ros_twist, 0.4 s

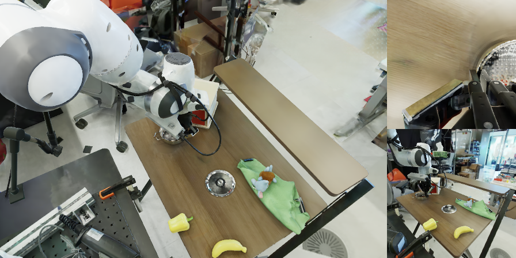R 578 252 30, 0 -1 -100, -36 93 0, 9. Camera 336 -286 807, 30 55 -78, 88 -47 0

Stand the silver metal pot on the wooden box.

twist: {linear: {x: -0.034, y: -0.037, z: 0.156}, angular: {x: 0.00, y: 0.00, z: 0.00}}
gripper: {position: 0.000}
